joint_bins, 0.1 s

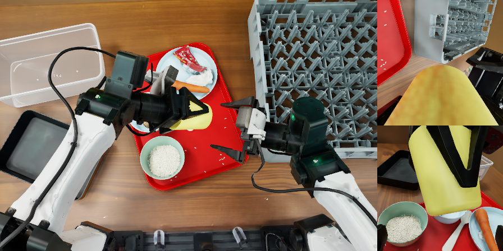R joints 12 63 30 7 -55 -31, 250 -48 218, 30 92 -25, 95 -28 14, 94. L joints -19 85 68 -43 49 -40, 276 11 226, 4 -82 -57, 9 -56 82, 66. Camera 40 23 891, 30 0 -95, -3 -100 -1

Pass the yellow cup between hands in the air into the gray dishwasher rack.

128 129 129 131 125 128 254 126 128 127 127 130 138 69
